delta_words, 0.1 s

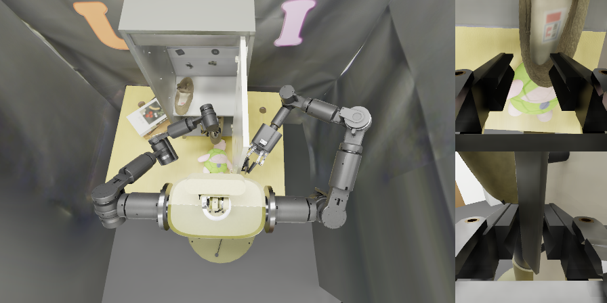R 93 901 217, -55 27 -79, -82 0 57, 20. L -79 1176 488, 0 100 6, 100 -1 4, 34. Camera 1421, 1 95 31, 100 -1 0

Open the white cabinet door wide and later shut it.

R right 0 close 4 L right 2 up 2 near 8 tipaway 2 open 7
